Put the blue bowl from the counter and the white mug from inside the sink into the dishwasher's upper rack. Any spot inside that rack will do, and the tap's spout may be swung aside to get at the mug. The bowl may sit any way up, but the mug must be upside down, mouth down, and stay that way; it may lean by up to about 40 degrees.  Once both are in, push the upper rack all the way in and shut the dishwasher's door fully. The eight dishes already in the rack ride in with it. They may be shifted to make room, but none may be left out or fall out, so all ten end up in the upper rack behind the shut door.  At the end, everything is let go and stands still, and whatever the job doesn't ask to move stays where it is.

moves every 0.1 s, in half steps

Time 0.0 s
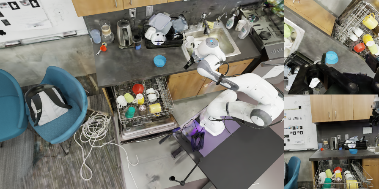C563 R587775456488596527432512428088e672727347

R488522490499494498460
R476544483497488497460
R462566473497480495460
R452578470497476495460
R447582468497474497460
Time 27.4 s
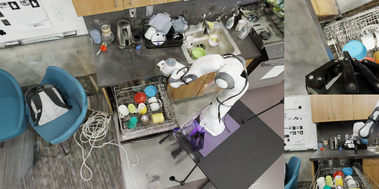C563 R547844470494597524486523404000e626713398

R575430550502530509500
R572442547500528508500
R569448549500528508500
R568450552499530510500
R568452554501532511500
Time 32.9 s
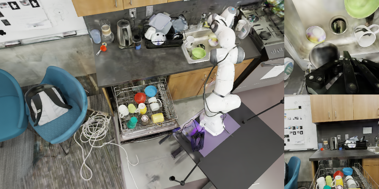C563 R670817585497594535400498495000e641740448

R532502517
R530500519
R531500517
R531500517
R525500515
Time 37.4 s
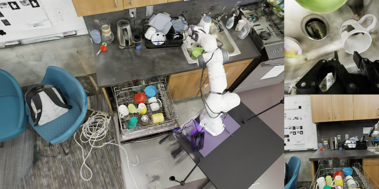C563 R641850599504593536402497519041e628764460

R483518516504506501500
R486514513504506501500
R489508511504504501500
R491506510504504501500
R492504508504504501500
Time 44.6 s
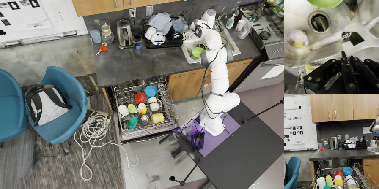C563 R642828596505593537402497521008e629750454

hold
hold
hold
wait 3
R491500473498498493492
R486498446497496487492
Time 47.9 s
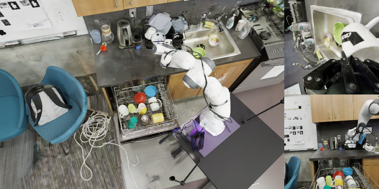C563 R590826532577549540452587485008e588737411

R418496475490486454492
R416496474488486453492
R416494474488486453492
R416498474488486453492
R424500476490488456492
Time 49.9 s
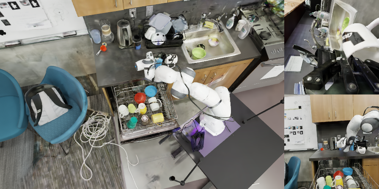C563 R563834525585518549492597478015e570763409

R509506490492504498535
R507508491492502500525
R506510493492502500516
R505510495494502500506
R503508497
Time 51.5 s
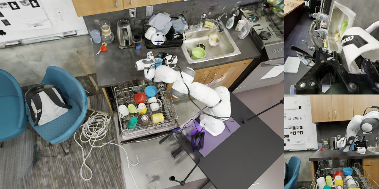C563 R564835524586520547492596474044e570763409

R449492488
R438488485504502509500
R438486485504506516500
R458488493506512529500
R478488498508516538500
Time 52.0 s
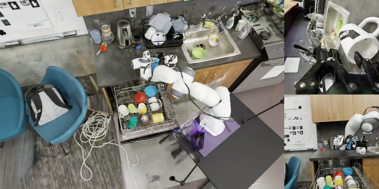C563 R554833521585528545481595476044e570763410

R492486500510520544500
R499484498511522549500
R499484496513522551500
R498488493512520553500
R504494493512518555500
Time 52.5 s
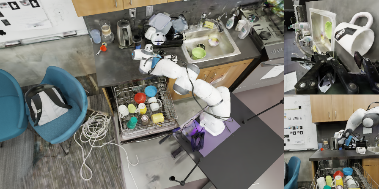C563 R553828522579549536452587486044e575755412

R511500489512518555500
R518504486512520555540
R523506484512520555540
R528508483510520555540
R532508482510520555532
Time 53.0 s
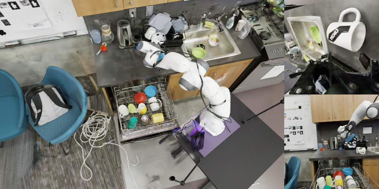C563 R555826522563571532426567500070e584741412

R536510481510520555523
R541510480510522555513
R543512479510522555500
R545512479510520555500
R545514479508520552500
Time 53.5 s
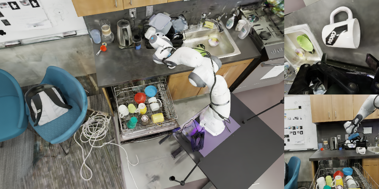C563 R560825523541586531409539514089e598729410

R546514478506520552500
R546516478504520551500
R545516479504522553500
R545518479500524552500
R547518480498526553500
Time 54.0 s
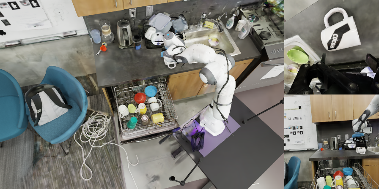C563 R566825523517594529404509527089e612720409

R547518482494528552500
R546518486490526549500
R543520487486526548500
R540520490483524545500
R538522492480524542500
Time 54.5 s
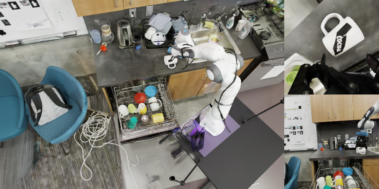C563 R574826523491597520413482546089e622717409

R537522494477524539500
R537524494473524536500
R535526493467522534500
R532526497464522531500
R530526504462520531500
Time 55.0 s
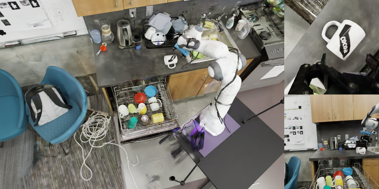C563 R579827521468594505428472563089e624717412

R530530512461520527500
R529534516461520527500
R528538518460520524500
R528540520460520524500
R529542521458520524500
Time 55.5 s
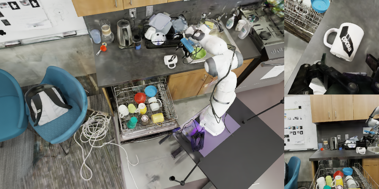C563 R584828522448585488443476578089e623722421

R529542521458520524500
R529544521458520524500
R529544521456520523500
R526546520456522525500
R524550519454522524500
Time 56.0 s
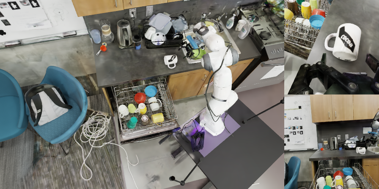C563 R588831523430568476456486589089e623730434

R517554519452524524500
R514558518452522524500
R509562519452522522500
R505564518455520519500
R504558516461516514500
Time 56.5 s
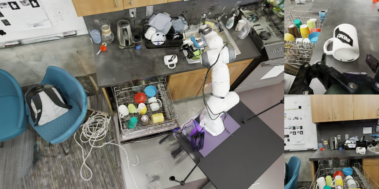C563 R589836525417548472468500595089e626739445

R503554511466512511500
R501548511471510508500
R502544509471510506500
R504542507474510505500
R504542507474510505500
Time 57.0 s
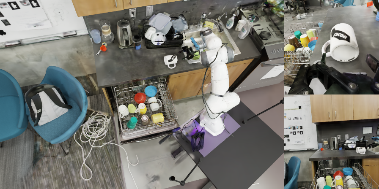C563 R588841527411535471474511596089e628747452

R505544505473510507500
R507540504478508504500
R508538502482506499500
R508532500487504496500
R508526500489502495500
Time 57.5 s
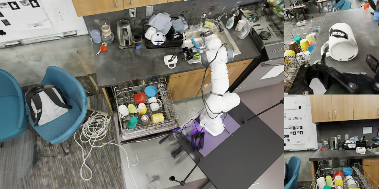C563 R588843528409530472476515596089e629751454

R506524500489502495500
R507526498489502495500
R507526498491502495500
R507520498493502496500
R506512500
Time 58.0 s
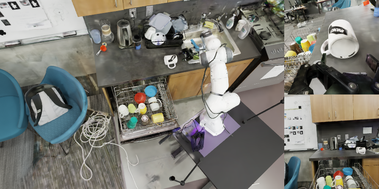C563 R588846527409530472477521595089e629752455

R504504501
hold
R501496502
hold
hold
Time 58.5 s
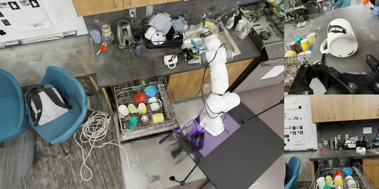C563 R589846528409530472478521595089e629753455

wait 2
R499500496
R499500496
R499500496
R476500489
R452500485501500498500
R439502481
R435502482
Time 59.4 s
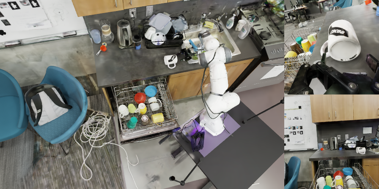C563 R583846526410530470475521595089e627752455

R442502484
R450500486502506499500
R458500488502508499500
R459500491502508499500
R471498492502506499500
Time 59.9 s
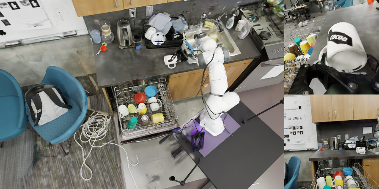C563 R575847524410531469475521595089e623751453

R481498495501506498500
R488496497501506498460
R494496500501506498460
R494498500502506499460
R494498500502506499460
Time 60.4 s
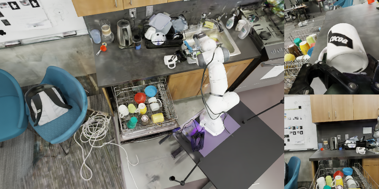C563 R573847524410531470476521595085e623750452

R494498498502506499460
R496498499502504501460
hold
hold
hold
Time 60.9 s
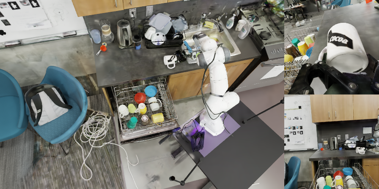C563 R573847523409532472478521595085e623748451

R501496502
R502480499
R502462494
R503448476
R503436459
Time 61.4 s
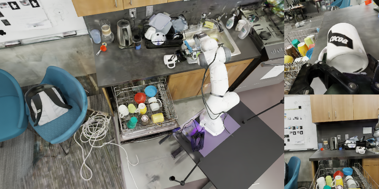C563 R573844523409531473479521596085e624746450

R505440452
R504448447
R503464459
R502478471
R501490482
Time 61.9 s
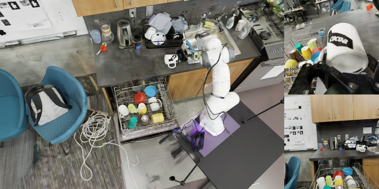C563 R573837517408530474479521596085e625739445

R502494486
R503496490501496496490
R504496495
R503494497
R502496499
